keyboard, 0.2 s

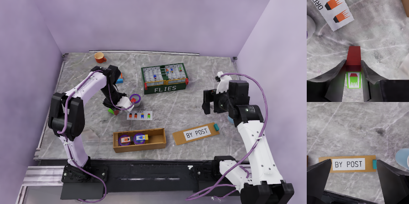R 284 744 429, -18 70 69, 97 2 23, 84. L -171 869 474, 29 94 -17, -48 -1 -88, 26. Camera 965, 2 86 51, 100 -2 0

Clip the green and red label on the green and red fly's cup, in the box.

R> a15 f11 w10 k2 q2 L> a11 r15 s6 i2 q10 l3 x26
